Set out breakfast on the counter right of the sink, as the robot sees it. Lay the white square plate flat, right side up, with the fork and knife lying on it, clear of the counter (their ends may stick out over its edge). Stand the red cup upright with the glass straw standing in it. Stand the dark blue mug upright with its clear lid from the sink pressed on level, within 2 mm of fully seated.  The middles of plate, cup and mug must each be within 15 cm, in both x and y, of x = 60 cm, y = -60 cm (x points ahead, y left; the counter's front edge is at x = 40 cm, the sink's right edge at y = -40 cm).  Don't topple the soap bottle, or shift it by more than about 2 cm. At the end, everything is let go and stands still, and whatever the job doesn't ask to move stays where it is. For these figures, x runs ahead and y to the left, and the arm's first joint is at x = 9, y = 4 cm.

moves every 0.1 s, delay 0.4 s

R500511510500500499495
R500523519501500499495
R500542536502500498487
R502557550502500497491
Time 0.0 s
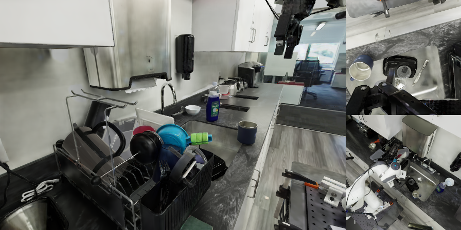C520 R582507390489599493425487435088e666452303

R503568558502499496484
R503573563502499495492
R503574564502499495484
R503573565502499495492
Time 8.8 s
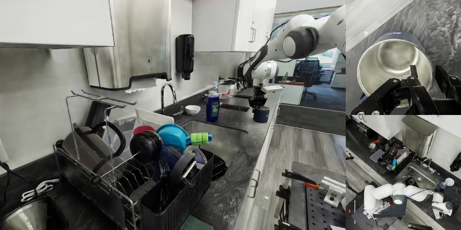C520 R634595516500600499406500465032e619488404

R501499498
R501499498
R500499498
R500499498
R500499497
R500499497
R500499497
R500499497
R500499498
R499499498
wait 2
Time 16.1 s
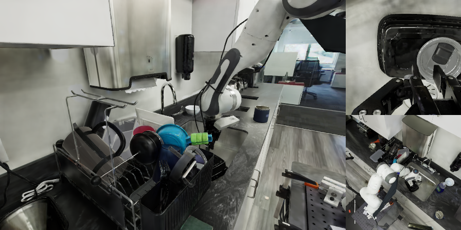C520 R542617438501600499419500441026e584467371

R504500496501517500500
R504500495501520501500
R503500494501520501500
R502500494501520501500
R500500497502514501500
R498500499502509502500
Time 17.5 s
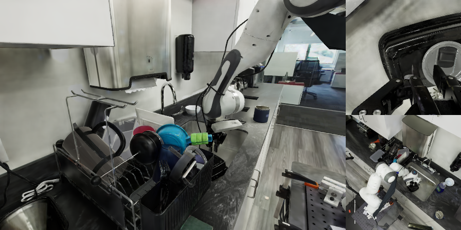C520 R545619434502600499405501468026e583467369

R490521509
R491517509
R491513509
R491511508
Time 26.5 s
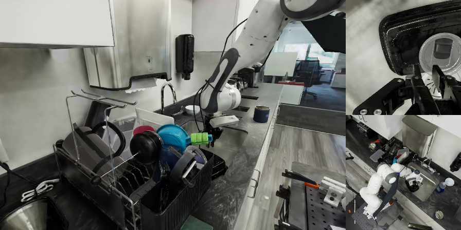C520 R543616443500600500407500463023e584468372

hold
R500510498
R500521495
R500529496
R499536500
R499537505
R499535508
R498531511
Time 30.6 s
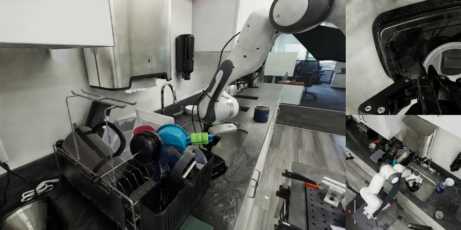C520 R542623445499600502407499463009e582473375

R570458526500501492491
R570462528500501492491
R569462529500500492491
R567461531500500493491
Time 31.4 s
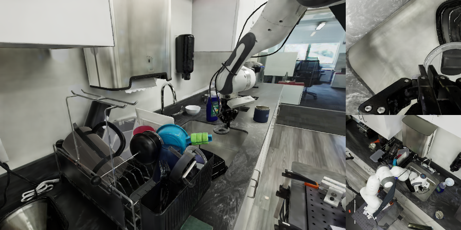C520 R572597464508599506407510465009e595460372

R563460535500501492491
R564461536500500492491
R564462537500500492491
R565463538500501492491
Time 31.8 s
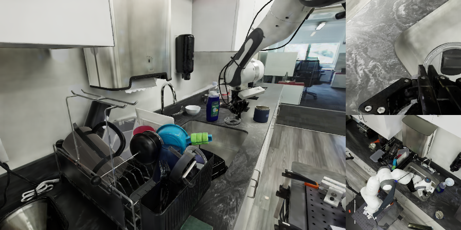C520 R591588476514599508408516465009e600458374

R566464540501501491491
R567468541500501491491
R567471542500501491491
R568479543499501492491
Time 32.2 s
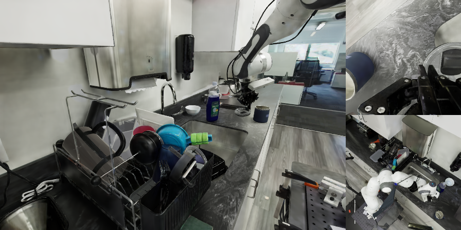C520 R608579488519598510408521466008e605459377

R569485545499501493491
R568493545499501495491
R566499546498501497491
R554504540
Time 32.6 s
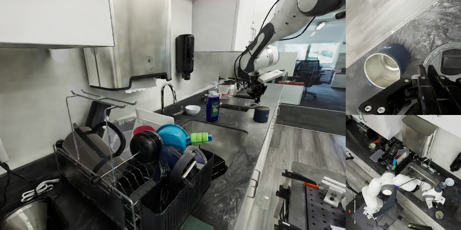C520 R627571500524596512409527467008e609461382

R543506535
R524502524
R509497515
R500492507
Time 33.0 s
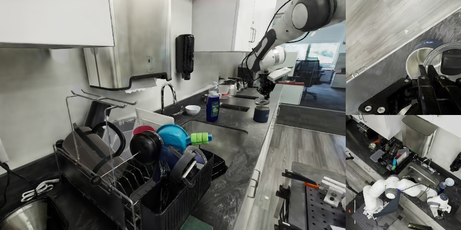C520 R647570512528595512410531468008e614469391

R497489503
R498487500
R501487499
R502489499
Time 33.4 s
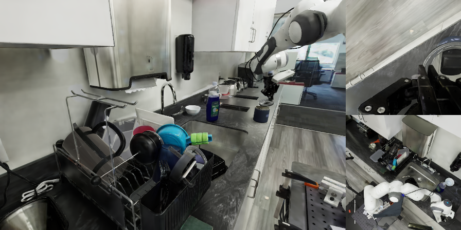C520 R656574519529595512411531467008e618477398

R503492498
R503496497
R502498497
R500499497
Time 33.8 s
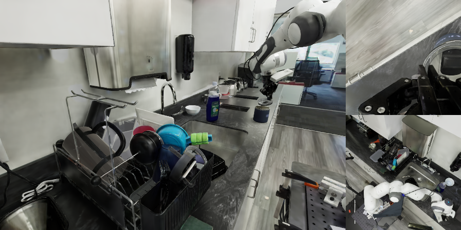C520 R655573520529595511411531467008e618478399

R500499497
R500499498
R500499498
R500499498
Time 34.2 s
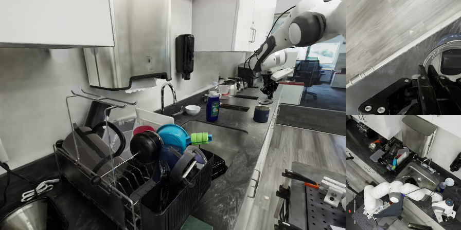C520 R656571520529595511411530467008e618478399

R500499498
R500500498
R499500498
R499501498
R499500498
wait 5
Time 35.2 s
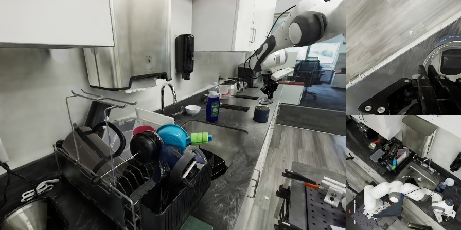C520 R656571520529595510410530467008e618477399

hold
R499506504500499499491
R497511508
R497516509
R497521510
R498524510
R499524511
R499519512
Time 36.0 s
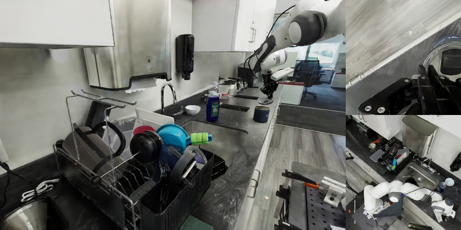C520 R655572519529595510411530467008e618477399

R499513513
R495509512
R491507510503499500491
R488508509
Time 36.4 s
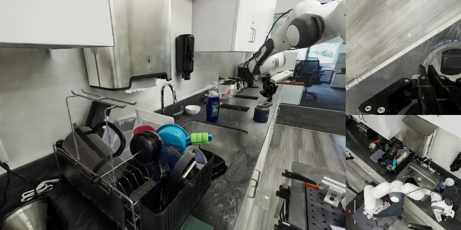C520 R655576518529595508411530467008e617479399

R486509507
R489510506501499503491
R494511505500499505491
R497512505499499507491
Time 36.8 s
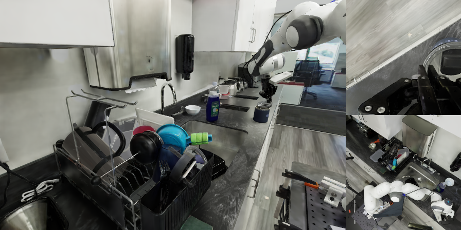C520 R654577519530595509411531467008e617480400

R498513506498499509491
R498513506498499510491
R498512507497498511491
R498512507497498511491
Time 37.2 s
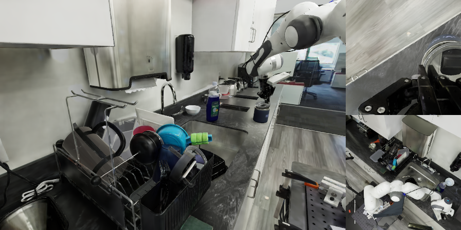C520 R651578519529595509411530466008e616480400

R497512508496497511491
R497513509497497510491
R497514510497497510491
R498515511497498510491
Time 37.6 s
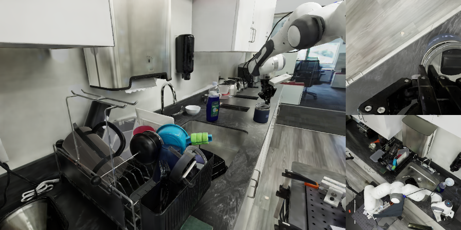C520 R652580518523597507408524467008e619480401

R498516511497498510491
R498517511497497510491
R499518511497497510491
R498515511498497508491
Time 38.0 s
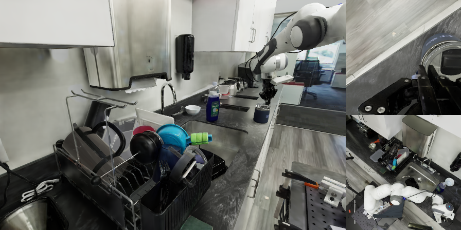C520 R652581518515599505407516467008e623481402

R498512511499497506491
R498510510500497505491
R497508510500498504491
R497508509500498504491
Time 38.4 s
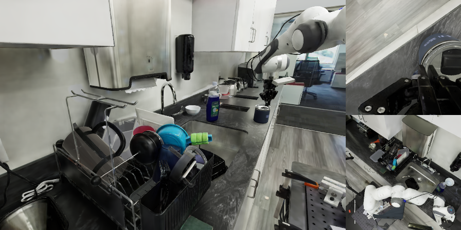C520 R652584518509600501406509467008e626484403

R498508509500498504491
R498506510501498503491
R499504508
R498504507
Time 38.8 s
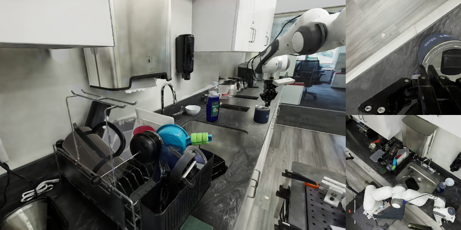C520 R652585518507600501406507466008e627486404

R497503505
R498503502
R498503501
R499503500
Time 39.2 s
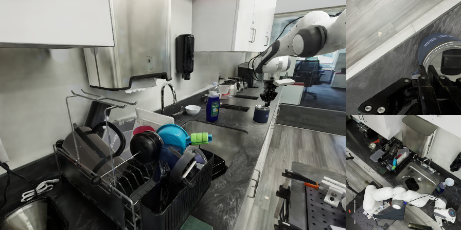C520 R652586520504600501406504465008e629488405

R499503499500500500514
R500502500500500500513
R500502500500500500513
R500502499500500500505
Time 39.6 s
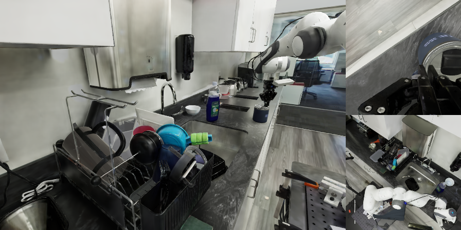C520 R652586521504600501407504464008e629489406

R499487498499500502500
R499472498498500504500
R499473498499500503500
R501476500
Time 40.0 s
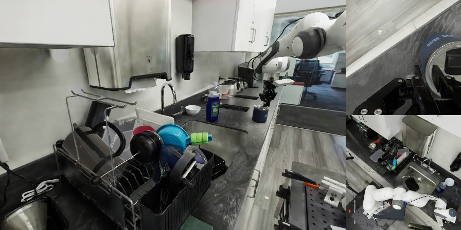C520 R652586521504600501407504464022e629489406

R492483495500500501533
R482487490500500501533
R474489486500500500540
R470489482500501500538
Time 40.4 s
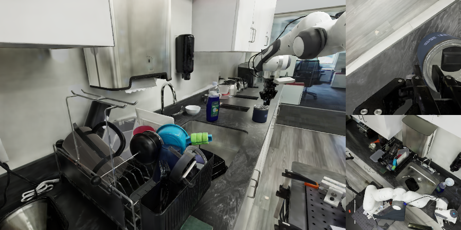C520 R652583521501600500407501464022e630489406

R477492483500502499529
R487495485501503499521
R497500488501503499512
R502504490502503499500
